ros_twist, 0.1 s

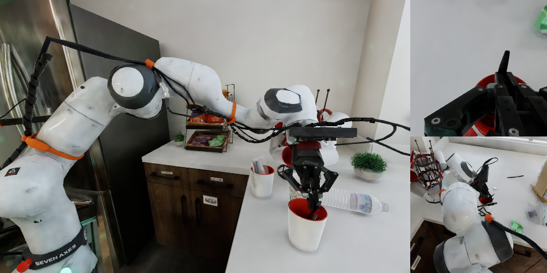R 544 -428 139, -47 -43 -77, -68 73 1, 9. Camera 130 -565 426, 56 79 -27, 81 -59 -5

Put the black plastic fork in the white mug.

twist: {linear: {x: 0.000, y: 0.000, z: 0.000}, angular: {x: 0.00, y: -0.01, z: -0.03}}
gripper: {position: 0.024}
